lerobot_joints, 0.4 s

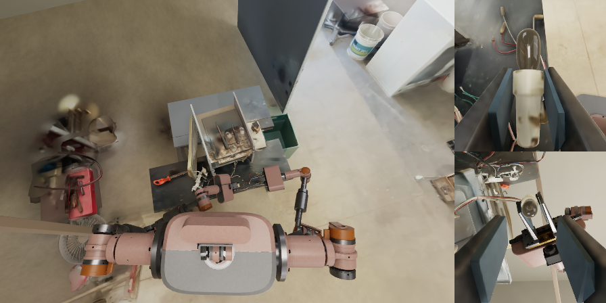R joints 108 -88 -71 -62 67 114 84, 339 -160 132, -17 96 -20, -97 -13 19, 34. L joints -87 -96 157 -109 5 70 17, 323 -68 120, 29 -61 -73, -96 -21 -21, 21. Camera 18 -32 1353, 38 2 -92, 1 -100 -1
{"right_j1.pos": 108.4, "right_j2.pos": -88.4, "right_j3.pos": -71.3, "right_j4.pos": -61.9, "right_j5.pos": 67.5, "right_j6.pos": 114.1, "right_j7.pos": 84.3, "right_grip.pos": 43, "left_j1.pos": -87.0, "left_j2.pos": -95.6, "left_j3.pos": 156.6, "left_j4.pos": -108.6, "left_j5.pos": 5.4, "left_j6.pos": 69.5, "left_j7.pos": 17.5, "left_grip.pos": 27}

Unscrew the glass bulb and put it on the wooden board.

{"right_j1.pos": 106.7, "right_j2.pos": -92.0, "right_j3.pos": -72.3, "right_j4.pos": -62.5, "right_j5.pos": 65.3, "right_j6.pos": 110.1, "right_j7.pos": 88.2, "right_grip.pos": 43, "left_j1.pos": -86.9, "left_j2.pos": -95.6, "left_j3.pos": 156.6, "left_j4.pos": -108.8, "left_j5.pos": 5.7, "left_j6.pos": 69.5, "left_j7.pos": 17.4, "left_grip.pos": 11}
